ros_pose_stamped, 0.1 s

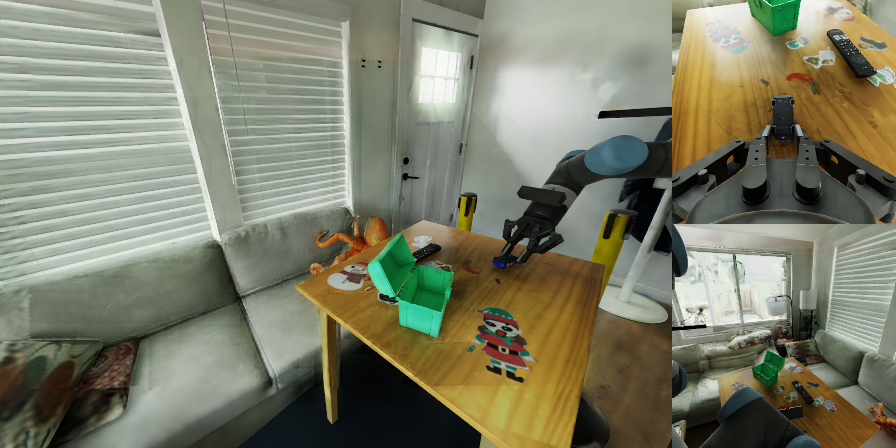R 437 -190 26, 22 62 -75, 94 -33 0, 29. Camera 342 529 356, 69 -63 -36, -69 -72 -5
pose: {position: {x: 0.4374, y: -0.1897, z: 0.0265}, orientation: {x: -0.762, y: -0.543, z: -0.289, w: 0.204}}
gripper: {position: 0.0286}

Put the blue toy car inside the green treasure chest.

pose: {position: {x: 0.4377, y: -0.1863, z: 0.0370}, orientation: {x: -0.761, y: -0.550, z: -0.282, w: 0.197}}
gripper: {position: 0.0003}
